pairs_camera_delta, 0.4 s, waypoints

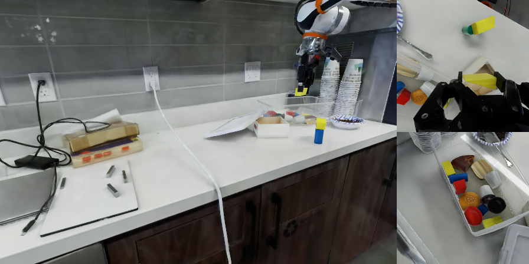R 459 -176 916, -14 98 13, -71 0 -71, 65. Camera 329, -4 -95 -32

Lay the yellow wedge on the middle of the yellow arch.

position x=+26 y=+37 z=-77 rotation rx=-0.3 ry=-14.5 rz=-5.2 grip=-23
